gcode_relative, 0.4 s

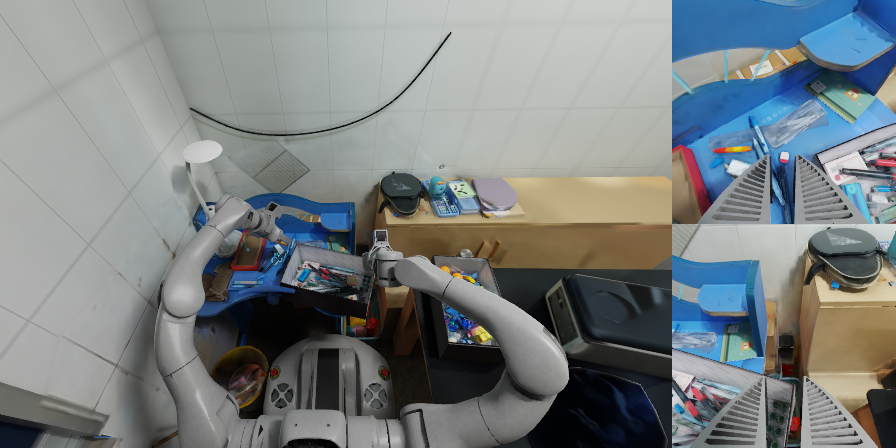R 552 -178 205, 67 0 -74, 0 -100 0, 38. L 686 171 145, 41 -27 -87, -56 -83 0, 26. Camera -73 -59 1041, 69 2 -73, 0 -100 -2

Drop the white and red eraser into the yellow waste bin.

T1 G91 G1 X0.0 Y0.0 Z0.0 A0.0 B0.0 C0.0 S39.9
T2 G91 G1 X11.3 Y-5.6 Z-43.5 A1.5 B2.0 C-4.4 S24.9
